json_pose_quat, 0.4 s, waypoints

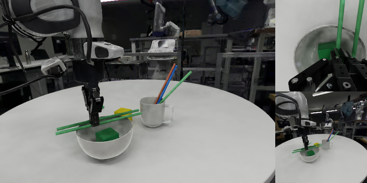R 380 -161 100, -1 0 -100, 59 81 0, 7. Camera 57 -455 300, 86 43 -28, 44 -90 -4
{"arm": {"position": [0.380, -0.161, 0.100], "rotation": [0.003, -0.311, -0.950, 0.000], "gripper": 0.007}}

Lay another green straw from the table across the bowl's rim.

{"arm": {"position": [0.383, -0.161, 0.100], "rotation": [0.002, -0.313, -0.950, 0.001], "gripper": 0.008}}
